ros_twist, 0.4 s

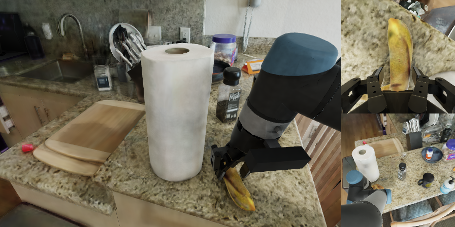R 385 338 28, 23 3 -97, 30 95 10, 50. Camera 156 602 384, 76 -38 -52, -46 -89 -2

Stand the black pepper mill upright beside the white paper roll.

twist: {linear: {x: -0.015, y: -0.044, z: 0.113}, angular: {x: 0.11, y: 0.09, z: -0.13}}
gripper: {position: 0.053}
